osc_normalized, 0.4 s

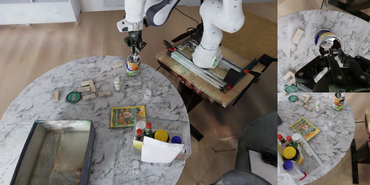R 408 -233 179, -1 0 -100, -36 93 0, 19. Camera 914 383 842, -39 -46 -80, -76 65 0

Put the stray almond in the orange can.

[0.000, -0.001, -0.002, 0.000, 0.000, 0.000, 0.99]
